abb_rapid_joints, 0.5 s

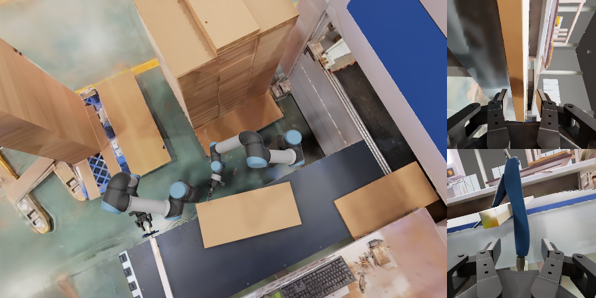R joints -74 -43 124 -82 -40 -166, 139 -811 -38, 100 6 0, 6 -97 -24, 54. L joints 192 -40 91 -41 27 81, 140 -291 16, 72 -69 -7, 5 -5 100, 40. Camera 196 -194 1941, -18 8 -98, 42 91 0
T_ROB_R: MoveAbsJ [-74.3,-42.7,124.4,-81.8,-39.6,-166.4], vmax, fine, tool0;
T_ROB_R: g_MoveTo 54.4;
T_ROB_L: MoveAbsJ [191.8,-40.2,90.9,-41.1,26.7,81.3], vmax, fine, tool0;
T_ROB_L: g_MoveTo 39.7;

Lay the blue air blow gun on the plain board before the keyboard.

T_ROB_R: MoveAbsJ [-70.1,-42.3,125.4,-83.1,-35.6,-166.1], vmax, fine, tool0;
T_ROB_R: g_MoveTo 54.6;
T_ROB_L: MoveAbsJ [191.0,-38.7,82.9,-19.4,26.7,67.4], vmax, fine, tool0;
T_ROB_L: g_MoveTo 39.6;
